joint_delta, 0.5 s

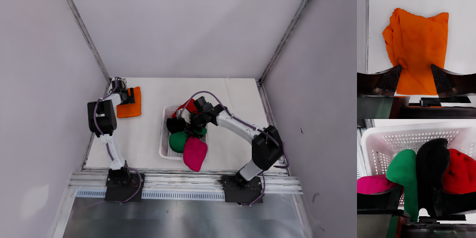R joints 39 91 68 -39 -28 -41, 246 -33 136, 3 63 -78, 100 -6 -1, 80. L joints 9 121 81 -8 -1 0, 511 391 42, 65 11 -75, 17 -99 0, 84. Camera -193 5 970, 52 3 -85, 3 -100 -2

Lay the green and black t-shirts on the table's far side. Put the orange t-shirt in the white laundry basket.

R502507497510501502420 L500515490520510509416
